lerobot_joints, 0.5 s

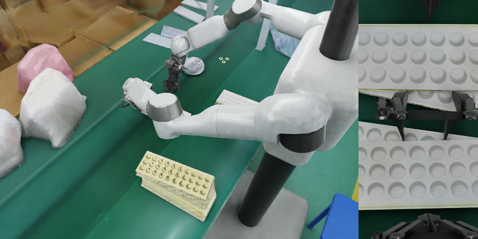R joints 20 68 -100 46 56 -1 -51, 602 -111 23, -1 38 -92, 100 3 0, 0. L joints -11 -78 74 -40 -34 15 53, 598 11 26, 1 -40 -92, -100 -3 1, 63. Camera 32 686 1031, 34 -55 -76, -85 -53 0
{"right_j1.pos": 20.3, "right_j2.pos": 68.2, "right_j3.pos": -100.2, "right_j4.pos": 46.0, "right_j5.pos": 56.4, "right_j6.pos": -1.5, "right_j7.pos": -50.9, "right_grip.pos": 0, "left_j1.pos": -10.5, "left_j2.pos": -78.0, "left_j3.pos": 74.0, "left_j4.pos": -39.9, "left_j5.pos": -34.0, "left_j6.pos": 15.5, "left_j7.pos": 52.6, "left_grip.pos": 70}

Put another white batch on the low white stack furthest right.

{"right_j1.pos": 19.9, "right_j2.pos": 69.2, "right_j3.pos": -99.7, "right_j4.pos": 45.4, "right_j5.pos": 56.8, "right_j6.pos": -1.7, "right_j7.pos": -51.0, "right_grip.pos": 0, "left_j1.pos": -10.4, "left_j2.pos": -79.1, "left_j3.pos": 74.0, "left_j4.pos": -39.2, "left_j5.pos": -33.9, "left_j6.pos": 15.9, "left_j7.pos": 52.2, "left_grip.pos": 70}
